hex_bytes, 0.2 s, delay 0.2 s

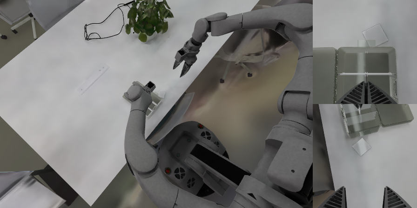R 141 917 494, -25 95 -18, -59 0 81, 60. L -48 1014 331, 14 97 19, 78 1 -63, 1. Camera 1093, 0 96 29, 100 0 0

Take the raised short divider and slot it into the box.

8008008008008008007D77E58048367FA852804FFF
